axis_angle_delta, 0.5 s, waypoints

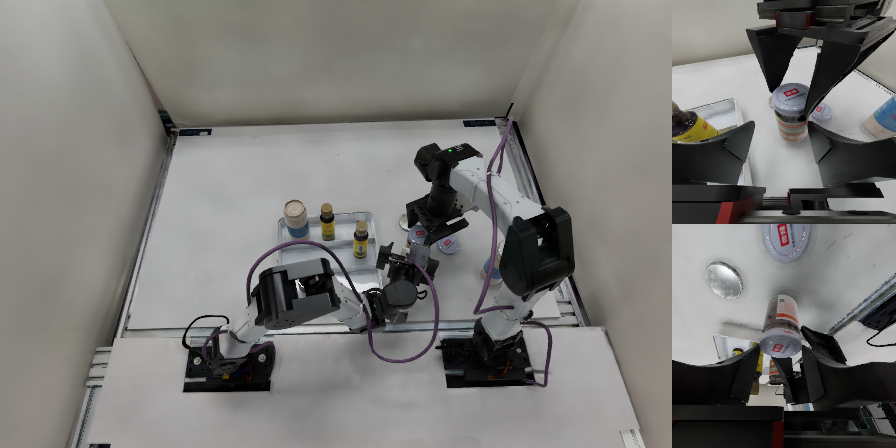R 265 -168 125, -5 -2 -100, -91 -41 5, 62. L 237 -141 95, 95 -32 -3, -32 -95 -2, 85. Camera -189 35 950, 51 1 -86, -2 -100 -2

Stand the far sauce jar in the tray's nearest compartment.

right position: 0.5 0.9 1.5; rotation: 0.82 -0.57 -0.07 3.0; gripper: 2.0
left position: 2.0 -1.4 0.1; rotation: -0.14 0.00 -0.99 2.0; gripper: 8.6
